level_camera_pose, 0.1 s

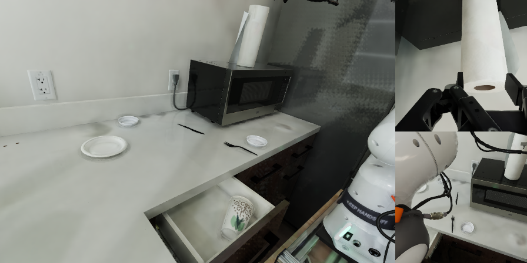R 345 -214 1020, -22 70 68, -96 -1 -30, 56. Camera 396, 5 42 90, 99 -11 0
R586447505478570568404499470056

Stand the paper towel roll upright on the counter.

R584442517478567571405500470055
